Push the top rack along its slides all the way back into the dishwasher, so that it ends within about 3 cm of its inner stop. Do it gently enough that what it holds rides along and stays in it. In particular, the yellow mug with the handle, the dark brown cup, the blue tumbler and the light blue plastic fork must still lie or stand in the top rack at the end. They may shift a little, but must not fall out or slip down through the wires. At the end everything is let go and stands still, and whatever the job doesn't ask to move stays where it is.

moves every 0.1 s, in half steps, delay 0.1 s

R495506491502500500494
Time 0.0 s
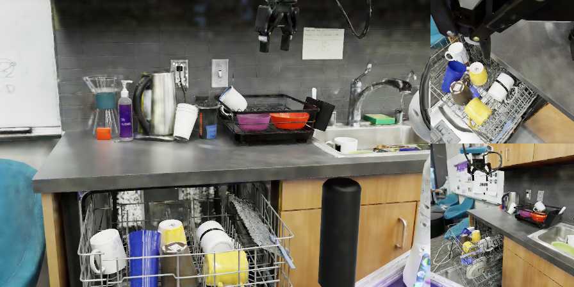C514 R533513524492599508436501423088e611447422

R493514483502502502494
R482532461507506505489
R471548441513510508494
R458572410522516514489
R450592386528520517494
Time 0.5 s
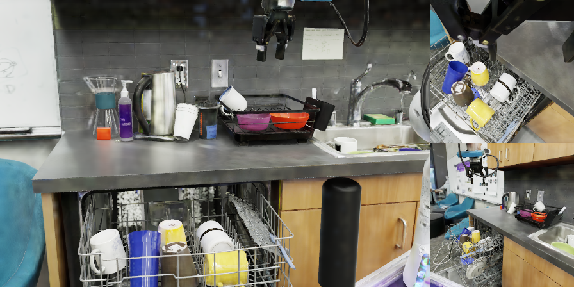C514 R530518520491599510434502425075e613447420

R448608374533524520490
R450618370537526522495
R455624377539528523490
R458628386539528523494
R458628398539530521489
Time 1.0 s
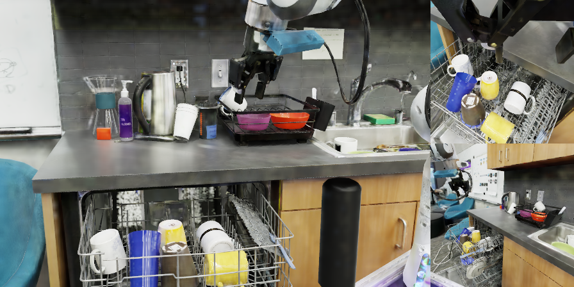C514 R514542494482593531423506437058e616452406

R456628412539530521494
R459620430538528518489
R456614444534526518494
R455606456530522515489
R450602461528520515494
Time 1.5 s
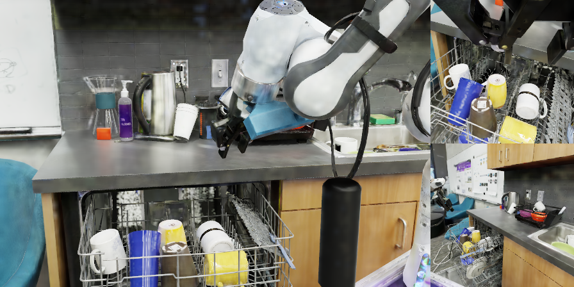C514 R505565476479582553413509451043e604457392

R445604463526520516493
R441604464528522517500
R432614469532522517500
R426624470538524518500
R420640481541526519500
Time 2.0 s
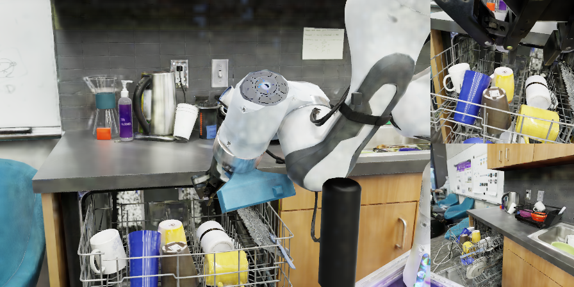C514 R496588465479573565407505464036e584473376

R416652490545526520500
R419660513546526518500
R418666529544524517500
R429652549534518514500
R437636563527512510500
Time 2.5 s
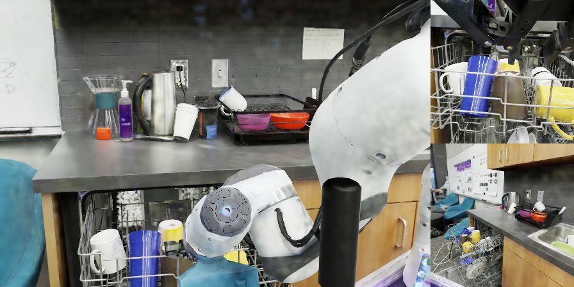C514 R485615461483556581402501478036e570504361

R451600561517508505500
R463572551510506504500
R473542530506504503500
R480524513
R486516502
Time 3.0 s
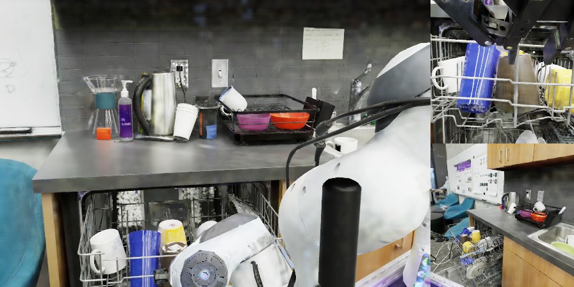C514 R480627470483549585402501481036e562525360

R490514498
R492512501
R495512503
R497510506
R497506506
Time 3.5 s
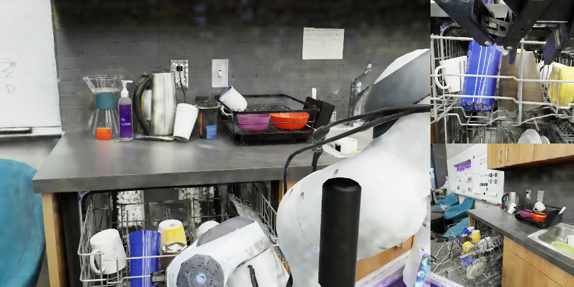C514 R479628469484550585402500481036e561526361

R497502504
hold
hold
R503498496
R503498496
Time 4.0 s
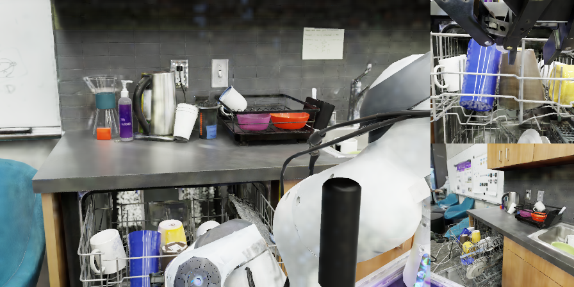C514 R478629470484549586402500482036e560528362

R502498498
R502498498
R502498498
R502498498
R502498498
R501498506
R500500514
R498506538
R496512560
R491514580
R484514587
R480514574
R479510555498494500500
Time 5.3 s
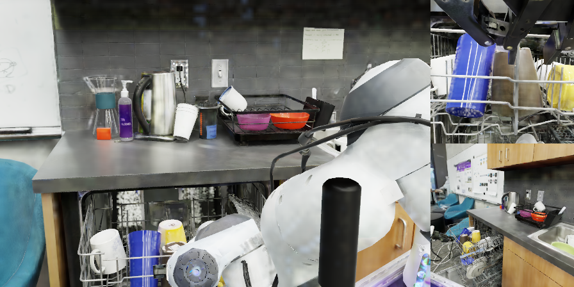C514 R479630482487549586401500485036e555530365

R478506533498494500464
R479504517500492500464
R480502509500492500467
R488502512500494498477e489502508
R497502518500496498487e486500512
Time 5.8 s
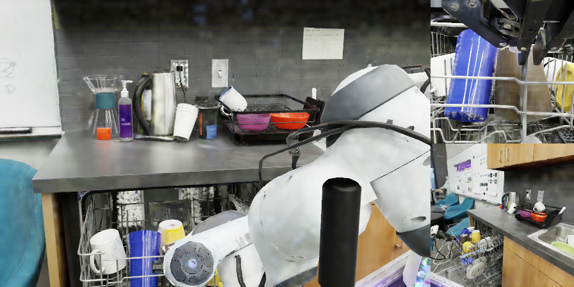C514 R476631485485550585401498483005e551531368

R504502525501496496495
R501502541501496496495
R499502557500498498495
R495502580
R492502600
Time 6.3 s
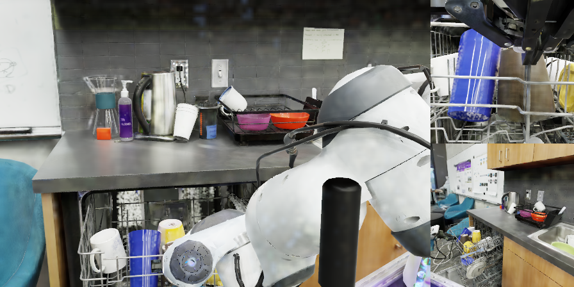C514 R475631487485550585401499483005e548532370

R488502624
R485502639
R484502649
R483502653
R483502653
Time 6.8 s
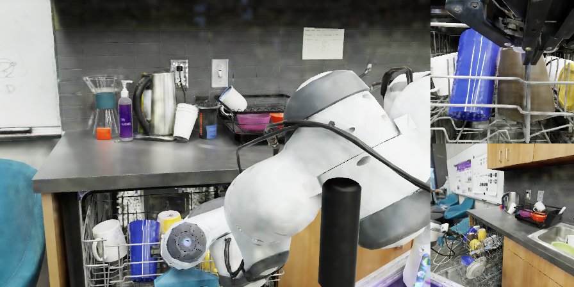C514 R473631503485551585401498484005e540534379

R483502651503496496495
R484502649503496496495
R484502647503496496495
R484502647503496496495
R484502647505496497495
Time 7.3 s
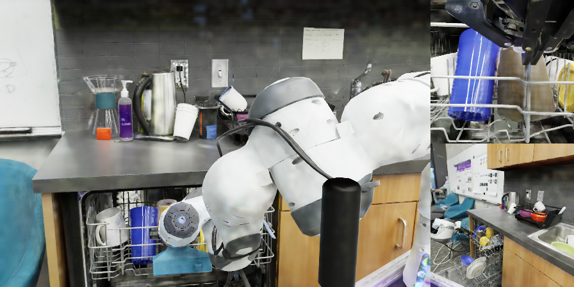C514 R469631528485551585401498484005e529539398

R486502648505496497495
R484502647505496497495
R487502640503496496495
R488502632503496496495
R491502614503494496495
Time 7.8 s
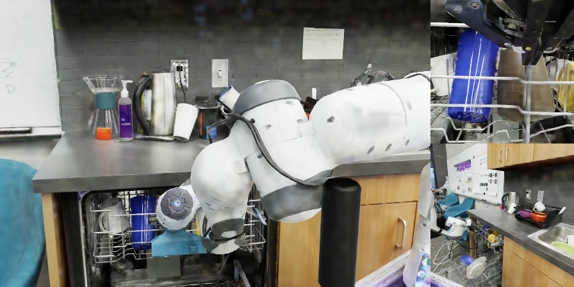C514 R465631550486551585401498484005e523541416

R494502598503494496495
R498502577503494496495
R500502561503494496495
R502502547503496496495
R504502539503496496495
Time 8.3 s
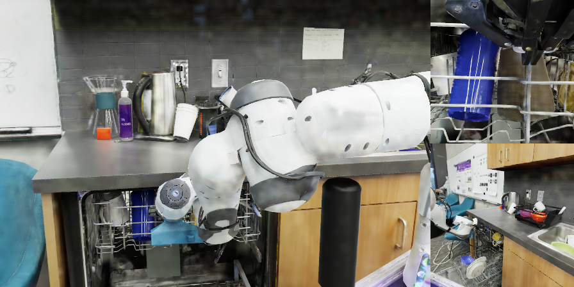C514 R463631560485551585401498484005e522543427

R505502531503496496495
R506502527503496496495
R506502523503496496495
R506502523503496496495
R507502521
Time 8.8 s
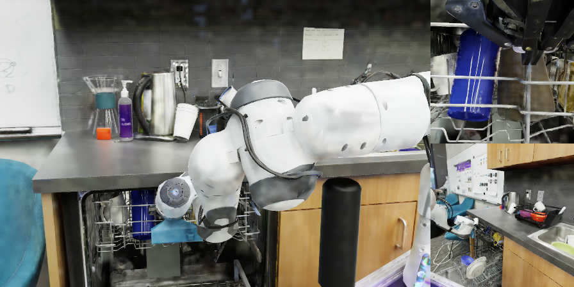C514 R463631563485551585401499484005e522543429

R507502517
R508502511
R509502508
R509502508
R509502508
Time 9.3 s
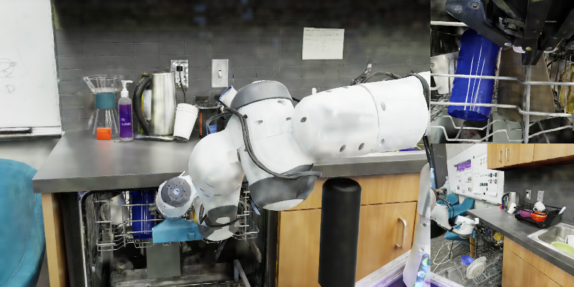C514 R463631564485551585402500482005e522544430

R509502508
R509502508
R509502508
R509502508
R509502508
R509502508
R509502508
R509502508502500500540
R509502506502500500540
R511502492502500500540
R503498470500500502540
R501490431500498502540
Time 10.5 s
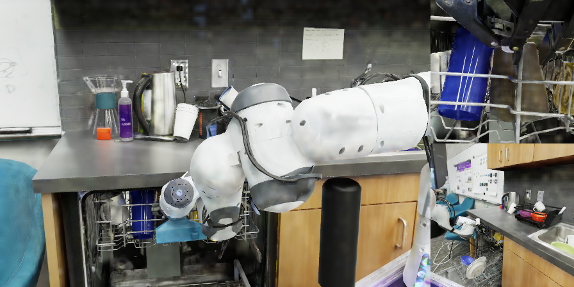C514 R466632566486550586401501483036e522545429

R501480397499498504540
R505464361499498504540
R512450340499500504533
R518430343497500504523
R524416356495502503514
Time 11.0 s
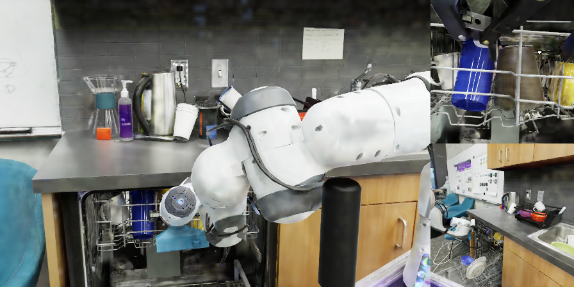C514 R466629550484548586402502481084e523543416

R527416385495504503500
R527422409493504503500
R525448435492504501500
R522470453492504501500
R516488462492502499500
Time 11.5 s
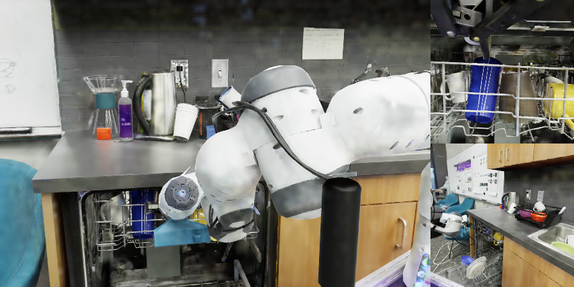C514 R468617538484547587402499482088e526535402

R512494465492500497500
R508498465492498497500
R504498464492498497500
R502500464492498499500
R503502470494500499500
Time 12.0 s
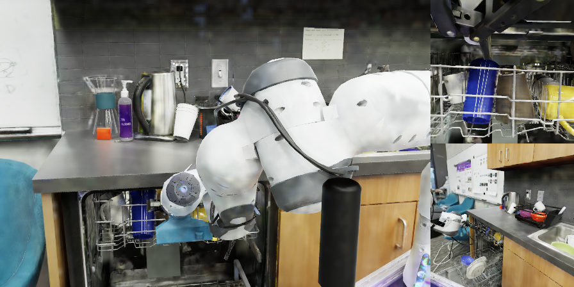C514 R469616536484548586402500482088e526532401

R503502482
R503502494
R502502502
R501502508
R499502508
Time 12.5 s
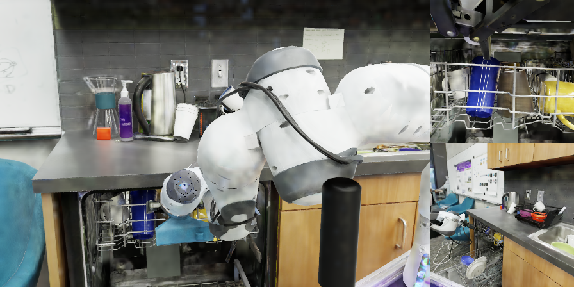C514 R469616533485550585402500482088e527528399

R499502508
R497502508
R497502506
R495502505
R495502503
R493502503
R495502503
R496502501
hold
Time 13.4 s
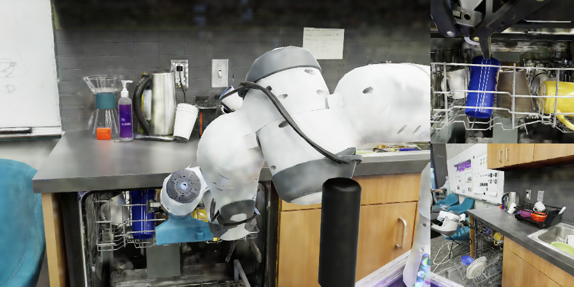C514 R469616534485550585402500482088e527529400

hold
hold
hold
hold
hold
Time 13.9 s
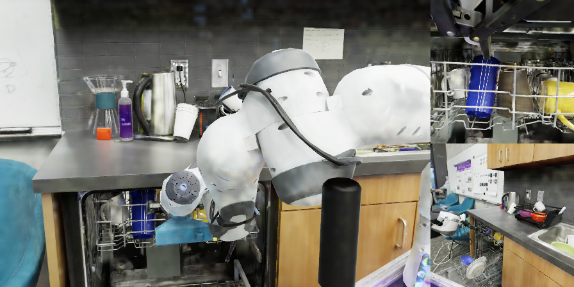C514 R469617534485550585402501482088e527529400

hold
hold
hold
hold
hold
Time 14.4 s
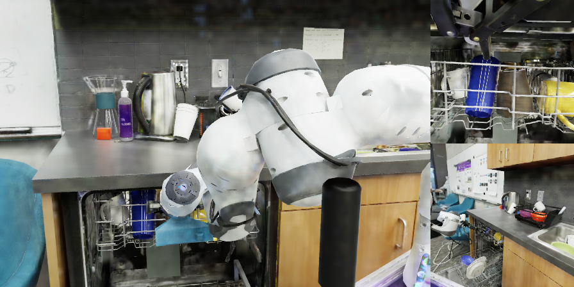C514 R469617534485550585402501482088e527529400

hold
hold
hold
hold
hold
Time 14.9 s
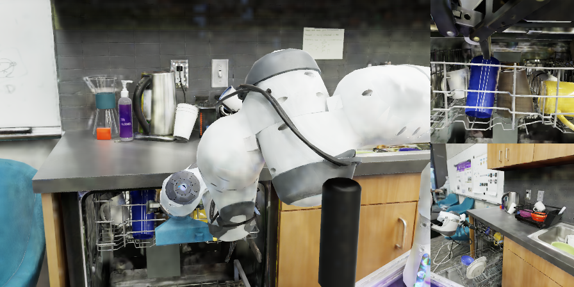C514 R469617534485550585402500482088e527529400

hold
hold
hold
hold
hold
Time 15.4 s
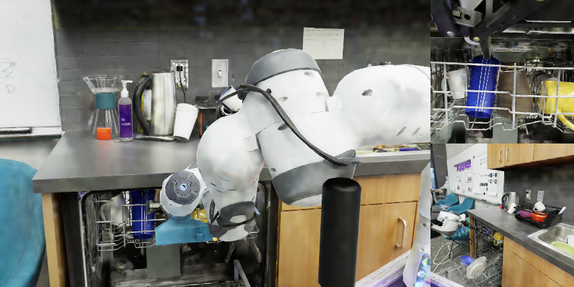C514 R469617534485550585402500482088e527529400

done
